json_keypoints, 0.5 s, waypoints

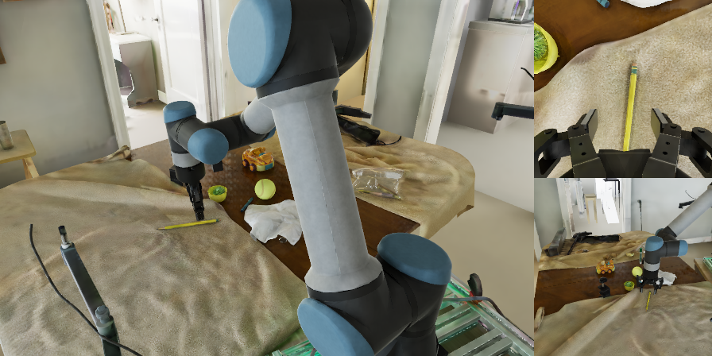R 546 211 54, 3 -8 -100, -99 14 -4, 57. Camera -331 437 652, 78 -39 -49, -45 -89 0
{"arm": {"points": [542.2, 220.4, 173.1, 583.8, 205.8, 55.1, 507.9, 216.5, 51.9]}}

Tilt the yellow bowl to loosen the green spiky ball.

{"arm": {"points": [536.3, 217.4, 169.4, 622.0, 196.3, 75.0, 541.3, 145.6, 62.1]}}
